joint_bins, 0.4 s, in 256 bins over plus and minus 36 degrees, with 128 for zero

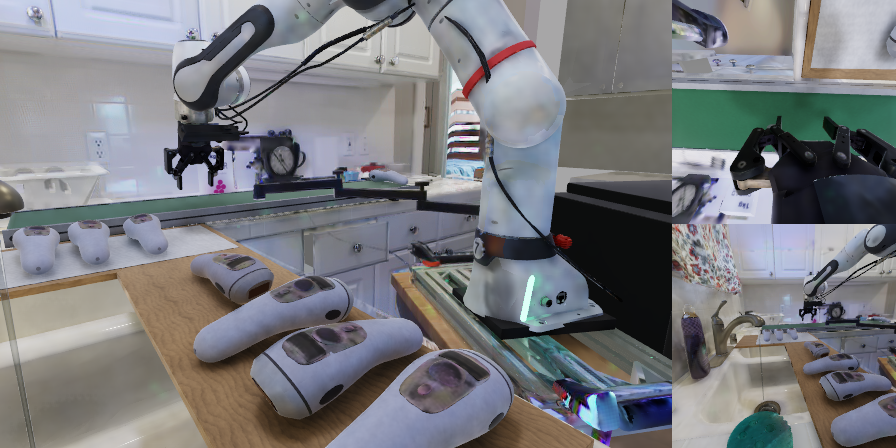R joints -37 34 0 -88 -10 135 31, 590 -481 103, 9 -24 -97, 89 46 -3, 76. Camera 400 591 237, -16 -96 -22, -99 17 0

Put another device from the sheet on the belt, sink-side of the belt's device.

168 116 129 108 103 127 185 221
